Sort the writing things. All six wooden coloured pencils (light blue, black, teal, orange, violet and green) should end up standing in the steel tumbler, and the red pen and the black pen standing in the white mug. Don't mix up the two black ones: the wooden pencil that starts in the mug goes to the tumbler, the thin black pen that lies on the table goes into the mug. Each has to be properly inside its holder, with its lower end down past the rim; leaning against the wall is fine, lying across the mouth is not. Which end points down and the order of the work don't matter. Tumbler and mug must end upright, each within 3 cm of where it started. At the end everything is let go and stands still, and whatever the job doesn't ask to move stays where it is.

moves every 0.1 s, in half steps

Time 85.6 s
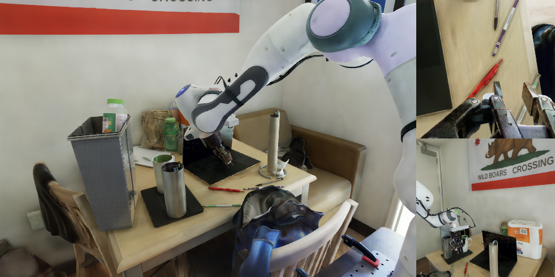C521 R518610462545588517539498408031e573496384

R553556536502542499500
R552558534502540499500
R550564533502538499500
R550568533502536499500
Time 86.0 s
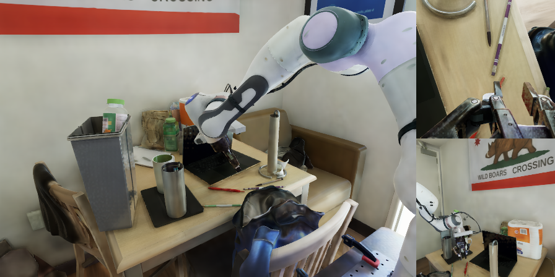C521 R528618467549587511524499403031e573501388

R549574529500534500500
R544574527501530502500
R527558519501524502500
R517554516501518504500
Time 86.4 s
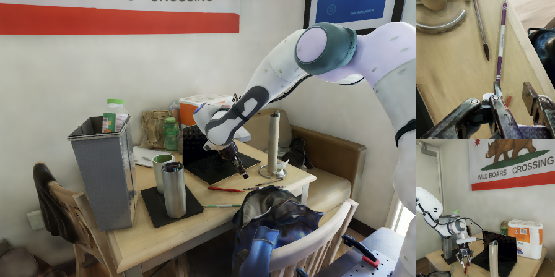C521 R536627470551586505512498401031e573507393

R508548514501514504500
R506546513504512505500
R504544513504512505500
R502536514504510505500
